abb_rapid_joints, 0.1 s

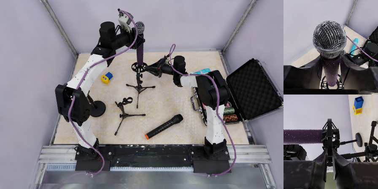R joints 19 126 74 47 -51 100, 453 11 174, 35 94 -5, -26 4 -97, 9. L joints -18 108 100 0 30 -5, 515 47 341, 66 -74 -13, -73 -67 15, 41. Camera -109 18 862, 49 3 -87, 0 -100 -4
T_ROB_R: MoveAbsJ [19.0,125.6,73.8,47.2,-50.7,99.9], vmax, fine, tool0;
T_ROB_R: g_MoveTo 9.5;
T_ROB_L: MoveAbsJ [-18.0,107.8,100.4,0.0,30.1,-4.7], vmax, fine, tool0;
T_ROB_L: g_MoveTo 41.0;

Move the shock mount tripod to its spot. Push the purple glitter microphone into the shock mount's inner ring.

T_ROB_R: g_MoveTo 0.0;
T_ROB_L: MoveAbsJ [-17.9,107.5,99.8,-1.3,30.2,-4.4], vmax, fine, tool0;
T_ROB_L: g_MoveTo 30.2;
